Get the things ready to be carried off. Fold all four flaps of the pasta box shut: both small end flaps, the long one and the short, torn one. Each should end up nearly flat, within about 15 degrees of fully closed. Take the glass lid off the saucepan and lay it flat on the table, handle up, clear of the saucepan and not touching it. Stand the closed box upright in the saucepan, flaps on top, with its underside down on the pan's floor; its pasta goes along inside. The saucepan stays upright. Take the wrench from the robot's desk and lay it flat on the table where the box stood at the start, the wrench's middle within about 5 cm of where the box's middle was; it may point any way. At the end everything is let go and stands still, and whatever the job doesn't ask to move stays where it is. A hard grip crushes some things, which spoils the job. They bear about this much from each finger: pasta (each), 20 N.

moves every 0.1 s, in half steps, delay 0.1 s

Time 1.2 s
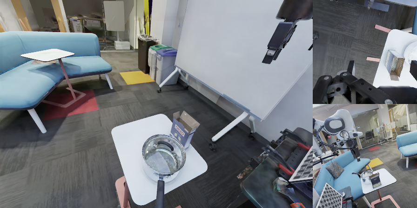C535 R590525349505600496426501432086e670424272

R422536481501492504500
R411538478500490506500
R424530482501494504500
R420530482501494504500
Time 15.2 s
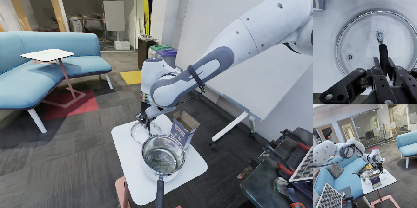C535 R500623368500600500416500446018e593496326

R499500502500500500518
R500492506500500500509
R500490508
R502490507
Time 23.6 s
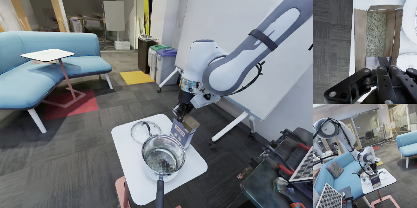C535 R538602360499600498416498445000e612454325

R502510509
R500508508
R500506508
R500506508
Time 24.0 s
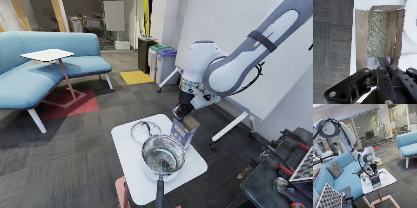C535 R539603361499600498416498445000e611454324

R500506508
R500506508
R500506508
R498506506
R499506504
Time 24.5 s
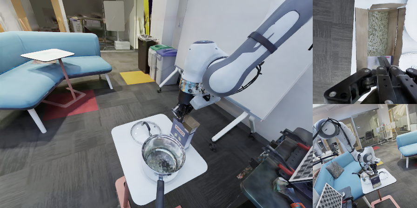C535 R539603361500600499416500446000e611454324

R499506502
R501506502
R502504501
R502504501
R502468499
R506432495
R522414467
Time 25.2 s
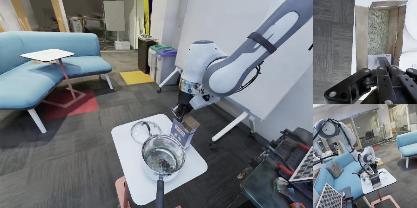C535 R538602362500600500416500446000e612453323

R544398436
R565414407
R581434390
R585454390
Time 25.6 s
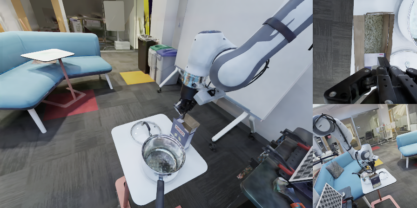C535 R541593355500600501416500446000e615447319

R584470394
R580478399
R577482402
R561504428
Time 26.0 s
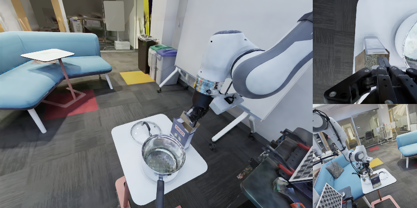C535 R549593343501600500416501446000e618442314

R545526453
R525530485
R508532509
R494520525
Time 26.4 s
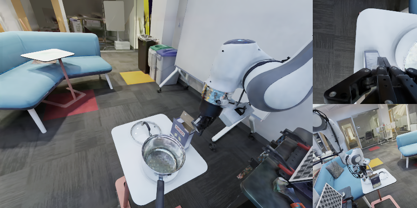C535 R554598337500600500416500446000e618442313

R481510534
R473500540
R473496542
R483496530
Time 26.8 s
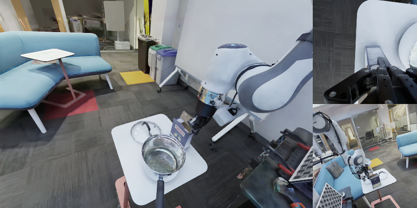C535 R550600343499600501415500448000e615445315

R487498530
R491498524497496497500
R493498523497496497500
R494498519497494497500
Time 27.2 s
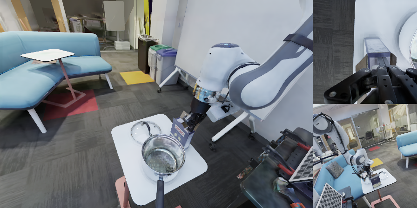C535 R547601347498600501415499448000e614447317

R497498516497494497500
R502502507497494495500
R506504500497496495500
R509508497497496495500
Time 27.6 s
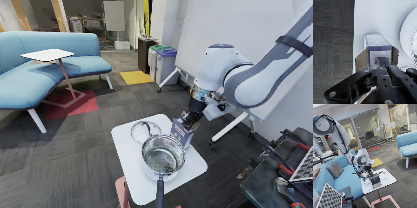C535 R546602349498600501415499448000e613448318

R510506495497496497500
R510506495497496497500
R510506495497496497500
R510506495497496497500
R510506495497496497500
R510506495497496497500
R510506495497496497500
R510506495497496497500
R510506495497496497500
R506476495497496497500
R502446494497496497500
R488434498497496497500
R475426499497496497500
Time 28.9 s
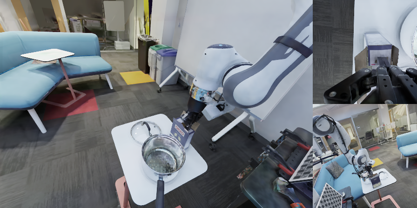C535 R545601349499600501415499448000e613448318

R453440490497496497500
R434462483495496496500
R422482475495498496500
R438492475495500496500
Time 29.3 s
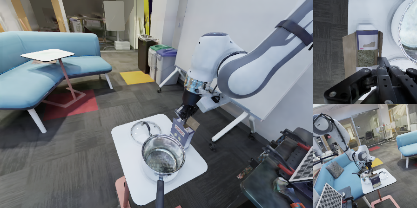C535 R536594350498600502416500446000e613448317

R461516478495500496500
R484532485495500496500
R507532498495500496500
R521526508
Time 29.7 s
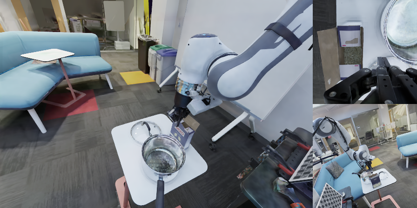C535 R532599348500600501416500446000e609451317

R528510517
R534498520
R539490522
R544488519
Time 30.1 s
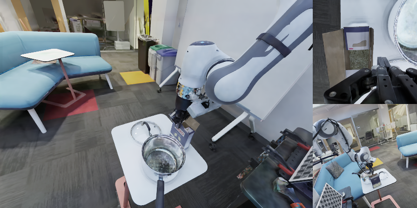C535 R535602352501600501415501447000e609453319

R540486512
R539486508
R539484503
R537484501
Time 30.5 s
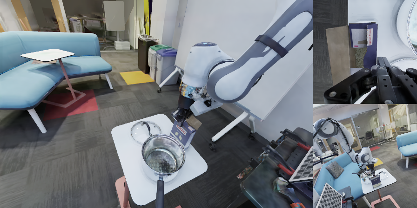C535 R538603355500600501415501448000e610453321

R534482498
R525484493
R516488488
R510490486
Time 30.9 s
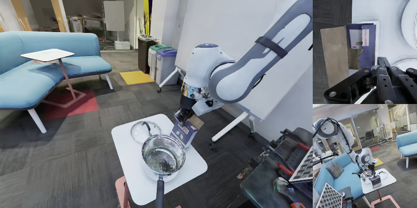C535 R540604356500600501415501448000e610453321

R507494483
R507494483
R506494485
R508492488
R507490490
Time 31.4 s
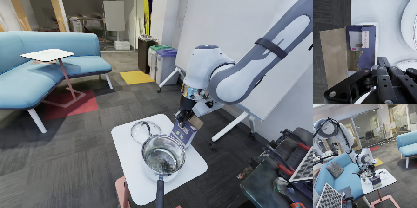C535 R540605355500600501415501447000e610453321

R507488490
R507488490
R507488490
R507488490
R507488492
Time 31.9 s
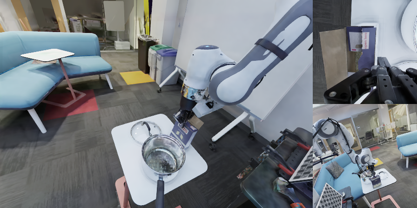C535 R540605354500600501416501446000e610453321

R506488495
R505490497
R502494499
hold
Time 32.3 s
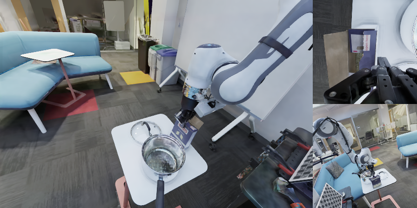C535 R541603354500600501416500445000e611452321

hold
hold
hold
hold
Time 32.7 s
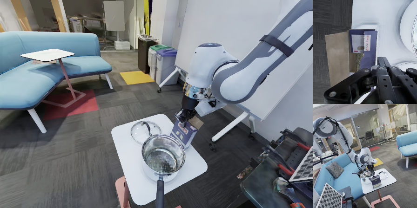C535 R541603354500600500416500446000e611452321

hold
R493504496
R487508494
R482510490
R476510489
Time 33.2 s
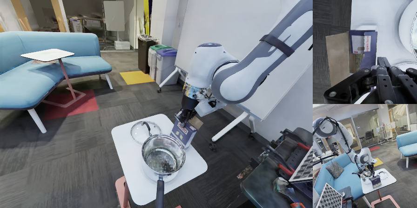C535 R541603353500600500416500445000e611452320

R472510488
R468512488
R465510490
R465510492
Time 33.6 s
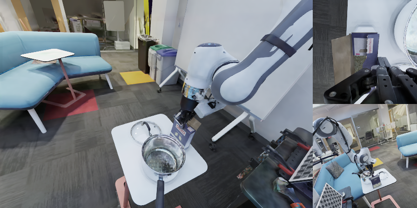C535 R539603350499600500417499444000e611452320

R468498495
R472488496501506496500
R481458501499506496500
R492432506499506496500
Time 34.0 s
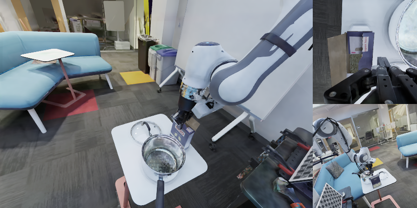C535 R536601349498600500417499444000e610451319

R512412516501504496500
R530400526
R532426518
R529454509
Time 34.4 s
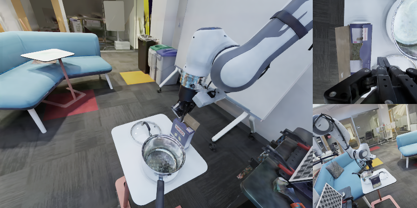C535 R536589353499600500416499446000e615446317

R520480497
R511496491
R507500492
R506498495
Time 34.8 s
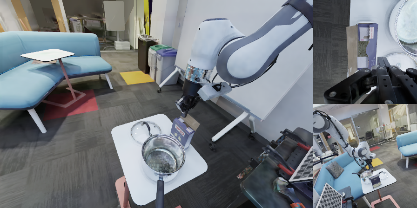C535 R538587353499600500416499446000e617443316

R502496499
R502496501
R500496500
hold
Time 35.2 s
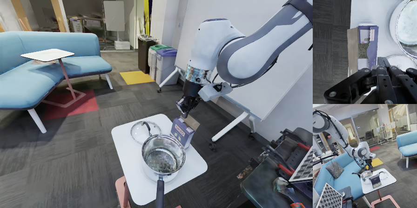C535 R539587352500600500416500446000e618443316

hold
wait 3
R524502518
R549504533
R570506546500502500500
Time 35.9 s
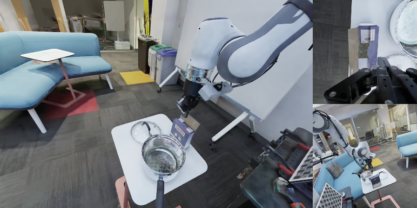C535 R541587353501600500416500446000e619443316

R584504554
R587504557
R582502554
R558530536
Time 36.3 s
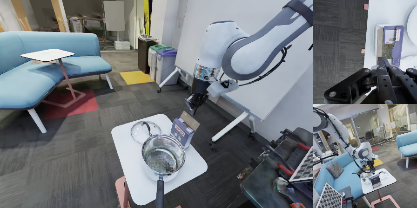C535 R552588361502600499415501447000e622441318

R534558520503498505500
R502564501503498505500
R478564489503496505500
R462550487503496505500
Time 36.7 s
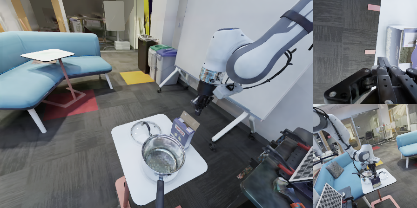C535 R558594363502600498415501447000e622442320

R452534486
R445522488
R441516489
R441516489
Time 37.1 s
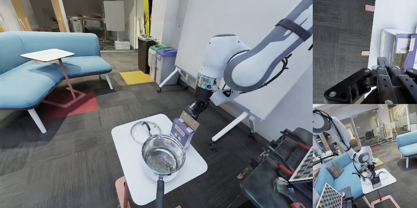C535 R553596358501600498416500445000e619444320

R443518487
R445524488
R451528490
R458528494
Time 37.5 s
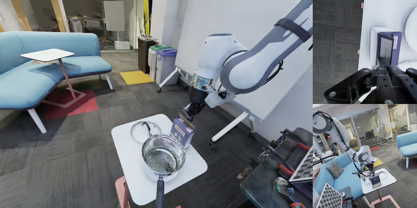C535 R547596355500600499416499445000e617446319

R465530498
R471530500
R478528504
R483530508
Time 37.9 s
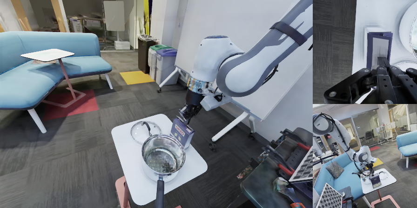C535 R544598353500600499416499445000e615447319

R488532511
R492534514
R493536517
R491532516
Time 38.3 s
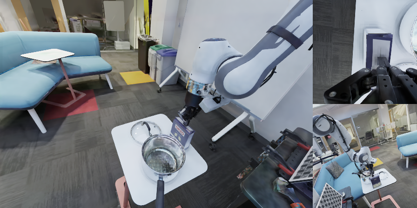C535 R544600353500600498416499446000e614449319

R487528515
R485522514
R485520514
R485518514
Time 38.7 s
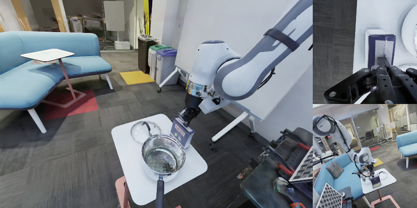C535 R544601353501600498416500446000e613449320

R485518514
R486518511
R489514507
R494510505
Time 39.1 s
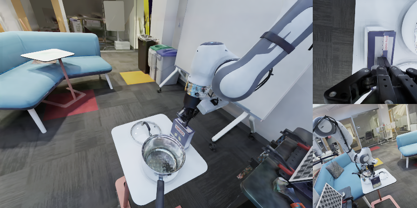C535 R543603354500600499416499446000e612451321

R497504503
R499504502
R502504501
R502504501
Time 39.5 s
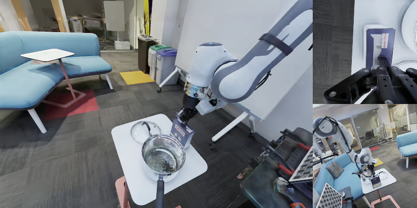C535 R542603355500600500416500446000e611451321

R502486501500500500540
R502466501500500500540
R506464502500500500540
R510462501501500498540
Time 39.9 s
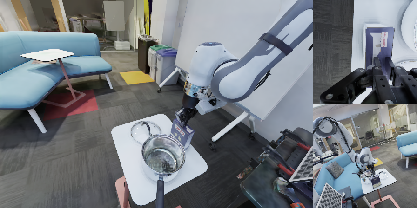C535 R542602355499600500416499446016e611451320

R515466498499500498540
R518472497499500498536
R518484495499500498528
R518496495499500498519
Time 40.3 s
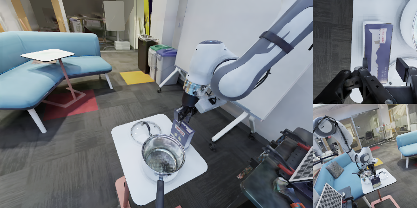C535 R541601356499600501416499446056e612451320

R518512495499500498510
R517524492
R514530494
R510526495
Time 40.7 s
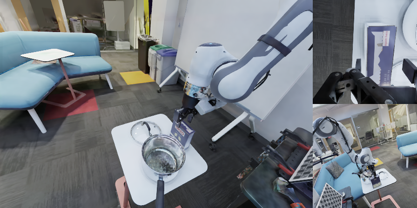C535 R543605355500600500416500446067e611452321

R505520497
R502514499
R500510500
R499510502
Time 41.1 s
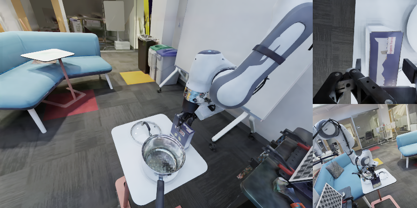C535 R543609355500600500416500446067e609455322

R499510502
R499508502
hold
R500496500
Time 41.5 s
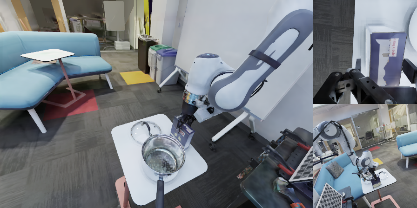C535 R543612355500600500416500446067e608457323

R500492500
R500488500
R502488501
R502490499
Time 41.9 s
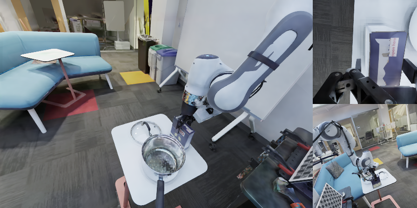C535 R543612355499600500416500446067e607457323

R505490497
R505490497
R505492497
R507492498
R507496496
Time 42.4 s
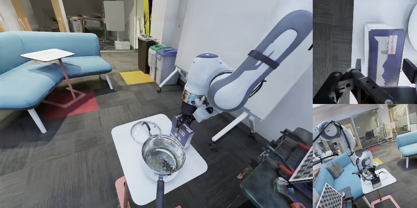C535 R542611356499600500416499446067e608457323

R510498495
R510498495
R507498496
R505498497
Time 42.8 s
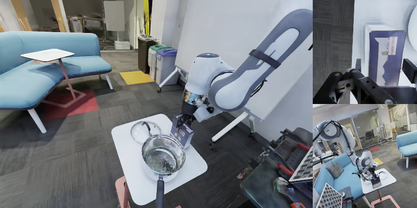C535 R543611355499600500416500446067e608456323

hold
hold
hold
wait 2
R498502501500500500460
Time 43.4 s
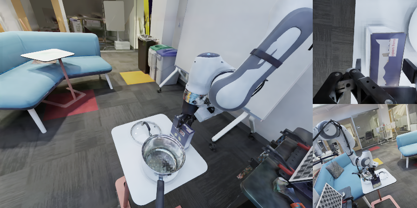C535 R543610355500600500416500446067e608456322

R498502501500500500460
R498502501500500500460
R498502501500500500460
R498502501500500500460
